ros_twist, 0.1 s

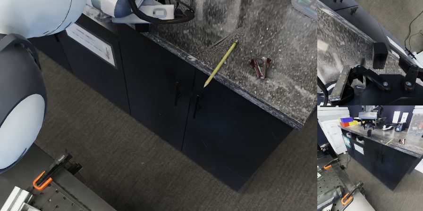R 750 243 74, 24 22 -95, -66 76 1, 84. Camera 292 -200 733, 36 30 -88, 64 -77 0

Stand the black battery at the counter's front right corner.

twist: {linear: {x: 0.013, y: 0.016, z: -0.041}, angular: {x: -0.02, y: -0.04, z: 0.04}}
gripper: {position: 0.084}
